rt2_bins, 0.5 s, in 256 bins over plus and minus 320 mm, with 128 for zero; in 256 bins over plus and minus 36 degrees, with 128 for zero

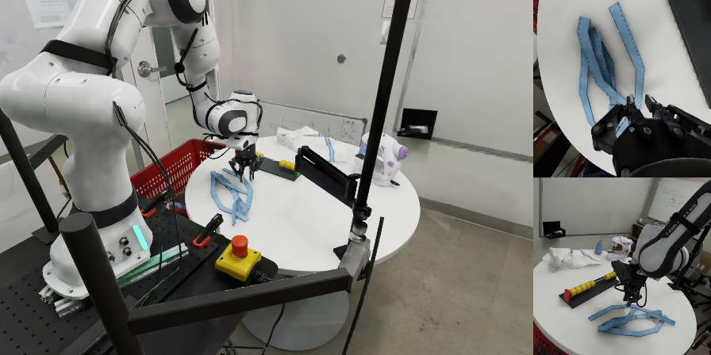R 549 40 36, -1 0 -100, 81 -59 -1, 31. Camera -259 -560 687, 71 45 -54, 53 -85 0

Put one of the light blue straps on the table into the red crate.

0 128 128 123 128 128 128 164
